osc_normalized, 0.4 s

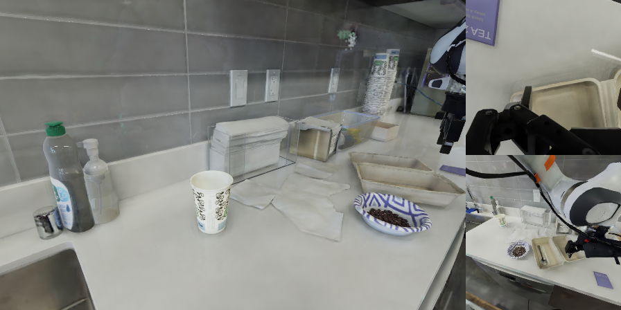R 370 -455 105, 3 -1 -100, -30 95 -2, 89. Camera 230 488 345, 72 -59 -36, -63 -78 2

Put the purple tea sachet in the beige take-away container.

[-0.057, -0.299, -0.015, -0.005, -0.005, -0.116, -0.99]
